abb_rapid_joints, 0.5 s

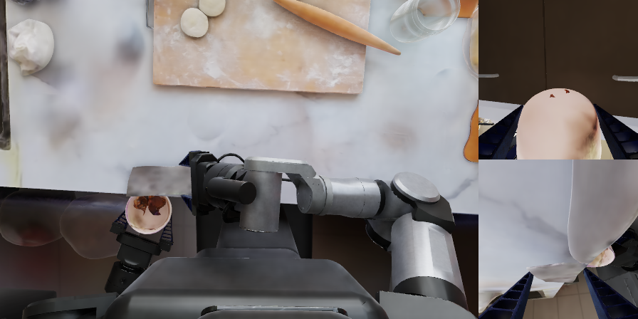R joints -31 -20 66 -119 -36 70 82, 129 147 32, -8 55 -83, -100 -4 7, 72. L joints 28 22 -32 -29 9 -89 -92, 29 254 -74, 90 -32 -29, 34 94 0, 98. Camera 294 -8 849, -14 3 -99, -1 -100 -3
T_ROB_R: MoveAbsJ [-31.2,-20.1,65.8,-119.3,-35.9,69.8,81.9], vmax, fine, tool0;
T_ROB_R: g_MoveTo 71.8;
T_ROB_L: MoveAbsJ [27.5,21.9,-32.5,-29.1,9.3,-89.4,-92.2], vmax, fine, tool0;
T_ROB_L: g_MoveTo 97.8;

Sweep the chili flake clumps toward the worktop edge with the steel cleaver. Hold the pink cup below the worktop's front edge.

T_ROB_R: MoveAbsJ [-27.9,-39.6,57.7,-130.2,-44.8,64.6,75.7], vmax, fine, tool0;
T_ROB_R: g_MoveTo 31.4;
T_ROB_L: MoveAbsJ [44.5,25.7,-26.4,-53.6,9.4,-88.4,-90.7], vmax, fine, tool0;
T_ROB_L: g_MoveTo 56.4;
